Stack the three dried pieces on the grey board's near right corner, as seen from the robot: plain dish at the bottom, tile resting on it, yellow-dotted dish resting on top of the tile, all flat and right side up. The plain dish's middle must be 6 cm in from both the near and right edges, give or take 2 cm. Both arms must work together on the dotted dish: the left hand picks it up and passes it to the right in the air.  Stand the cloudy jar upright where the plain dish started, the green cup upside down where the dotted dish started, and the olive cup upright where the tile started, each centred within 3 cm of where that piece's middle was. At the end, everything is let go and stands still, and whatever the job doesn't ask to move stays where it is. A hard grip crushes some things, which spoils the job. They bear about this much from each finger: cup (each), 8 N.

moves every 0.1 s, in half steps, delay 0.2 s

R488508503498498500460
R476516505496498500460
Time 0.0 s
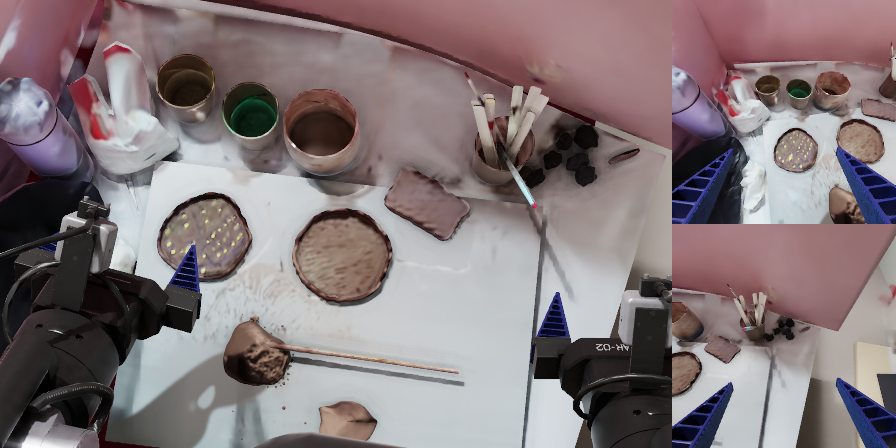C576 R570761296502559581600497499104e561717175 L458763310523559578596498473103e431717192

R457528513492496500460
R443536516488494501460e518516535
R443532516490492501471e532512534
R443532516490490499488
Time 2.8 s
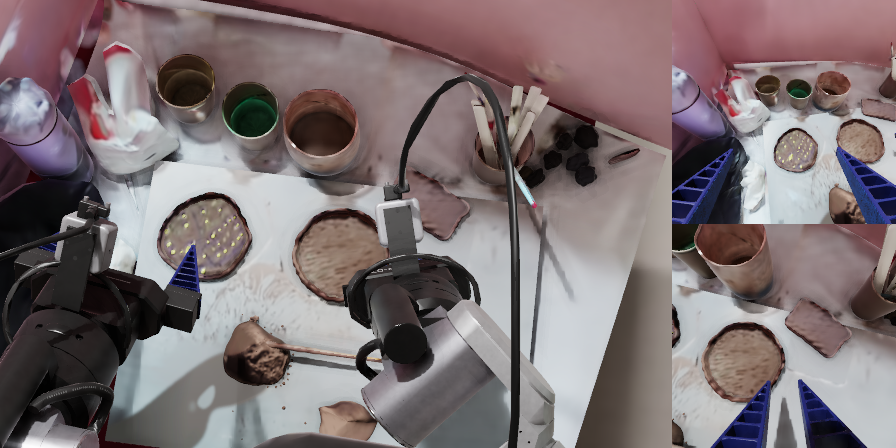C576 R521796311490582556598500518029e566723224 L458763310523559578596498473103e431717192

R498506502e511494517
Re513494515
hold
hold
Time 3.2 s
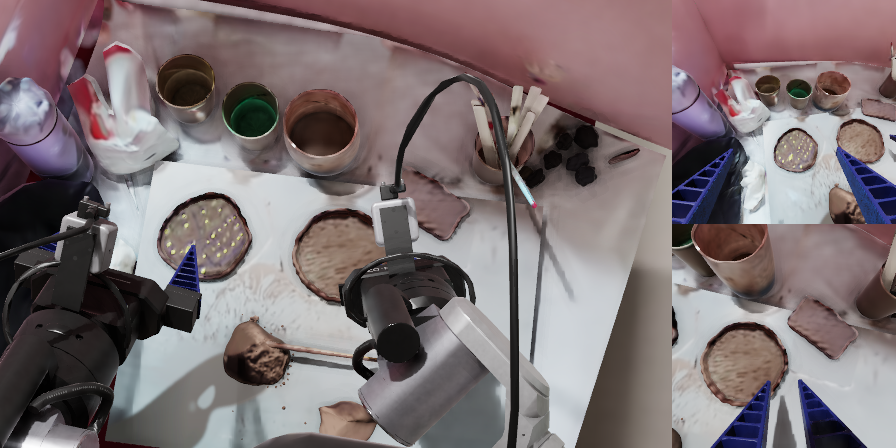C576 R520798312490583555598500518029e566723226 L458763310523559578596498473103e431717192

hold
hold
hold
R500514508
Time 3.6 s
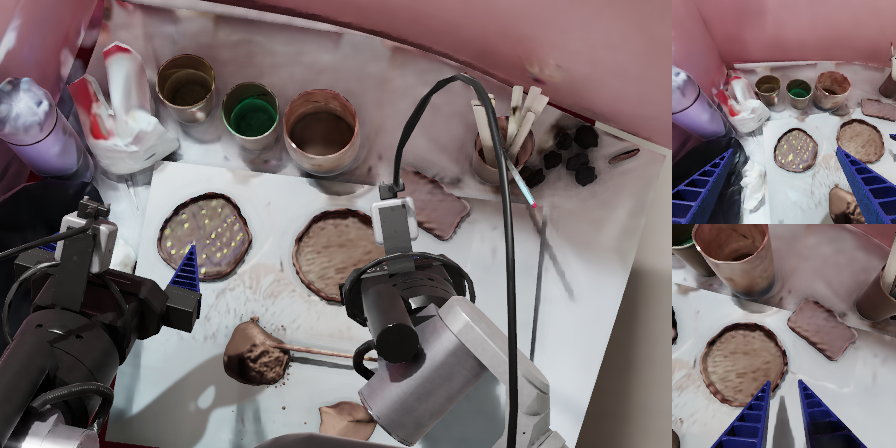C576 R520798312490582556598499519029e567723227 L458763310523559578596498473103e431717192

R499526516
R499528514
R499522512e502492526
R501518510e508490528
R500514508
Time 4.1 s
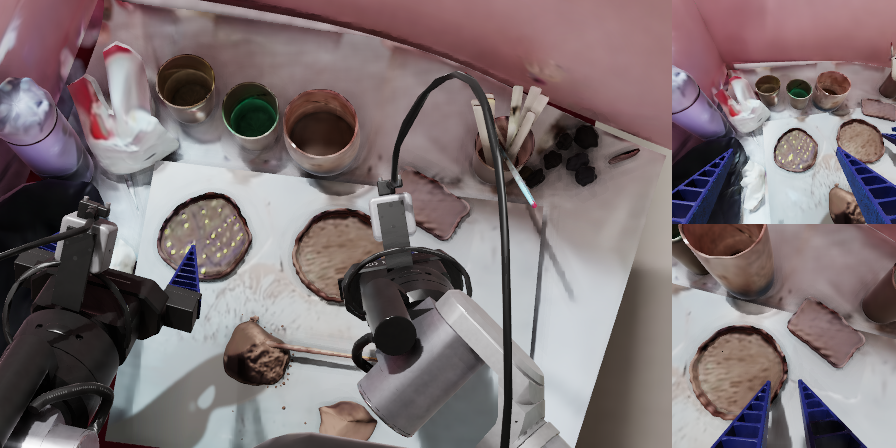C576 R519803314490582556598500518029e565722229 L458763310523559578596498473103e431717192

R500512506
R498512506
R498512506
R498512506e503492520
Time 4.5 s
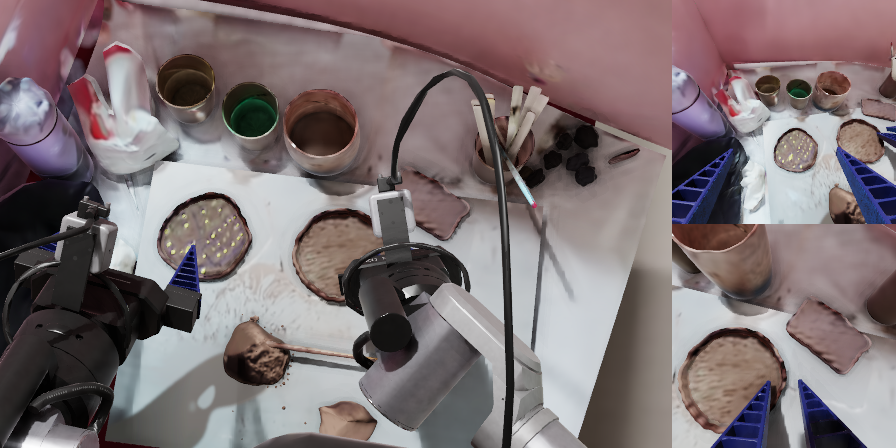C576 R520806316490582556598499518029e566721233 L458763310523559578596498473103e431717192

R500506504e507492518
hold
hold
hold
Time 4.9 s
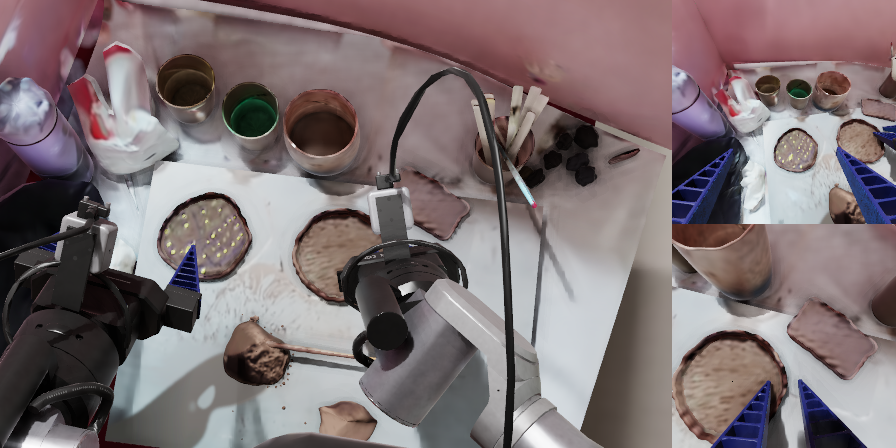C576 R519807317490582556598500518029e565720235 L458763310523559578596498473103e431717192

hold
R500500500498500500471
R500500500498500500471
R502500502500500500486
hold
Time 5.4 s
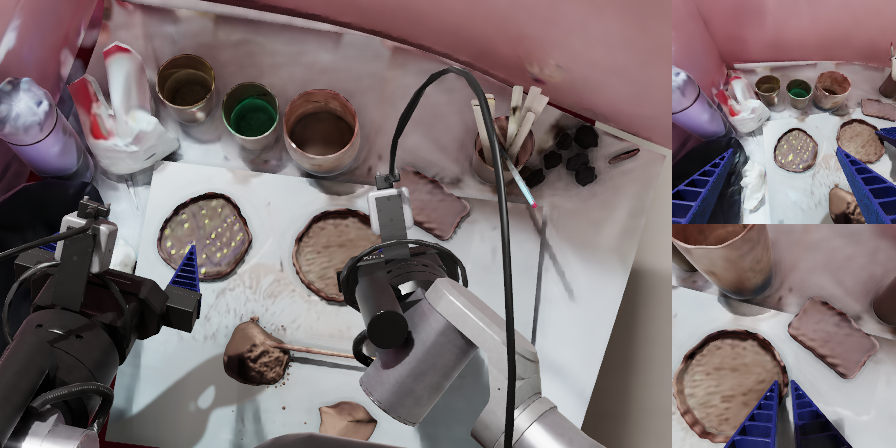C576 R519807317490583555598500518010e566720235 L458763310523559578596498473103e431717192

hold
hold
hold
hold
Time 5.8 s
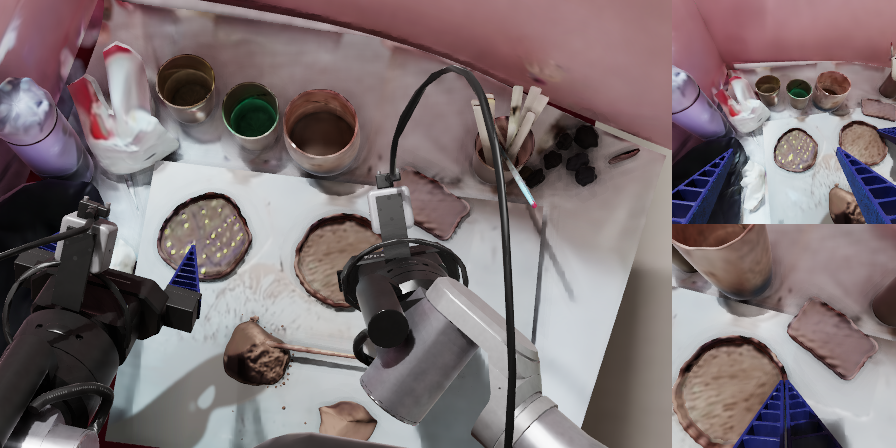C576 R519807317490583555598500519004e566720235 L458763310523559578596498473103e431717192

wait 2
R500490498
R498480498
R494458496
R492442495
R509446475
R521456457e556496468
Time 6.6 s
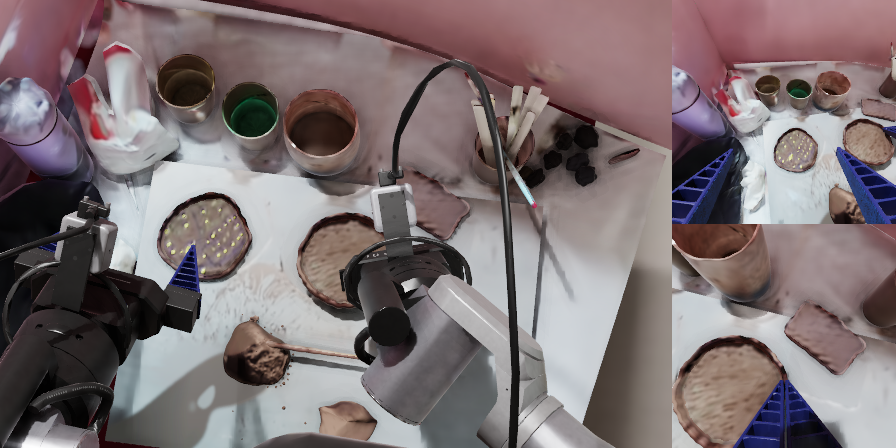C576 R520802316491583555598499518004e569719235 L458763310523559578596498473103e431717192

R518478465e541496477
R514484463
R525486448
R536490440
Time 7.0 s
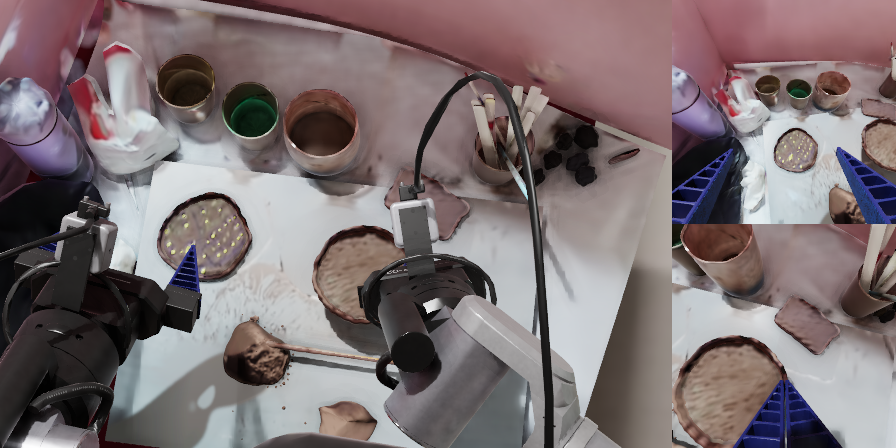C576 R525795310490583555598499518004e578719230 L458763310523559578596498473103e431717192

R532486442
R532484442
R532486442
R532486442
